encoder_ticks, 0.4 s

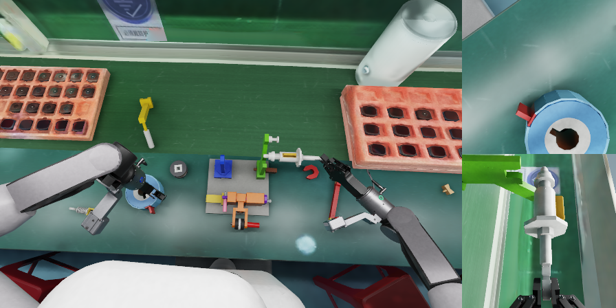R joints -34 63 -2 -89 -58 -35 -46, 371 -292 172, 71 70 0, 0 -1 100, 10. L joints -56 64 78 -120 42 -65 -70, 276 221 94, 1 1 -100, 54 84 1, 70. Camera 142 -32 841, 33 1 -94, 4 -100 0
1659,2760,2030,1035,1383,1655,1524,10,1415,2778,2939,678,2528,1307,1251,70

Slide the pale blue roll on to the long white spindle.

1659,2760,2030,1035,1383,1655,1524,0,1365,2792,3021,669,2595,1335,1327,70
